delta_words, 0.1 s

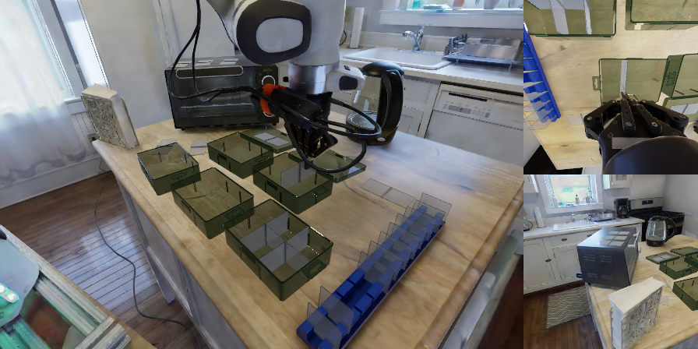R 90 307 519, 2 100 7, -62 -4 78, 2. Camera 384, -2 54 84, 100 4 0

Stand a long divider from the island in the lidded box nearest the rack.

R right 1 down 3 close 2
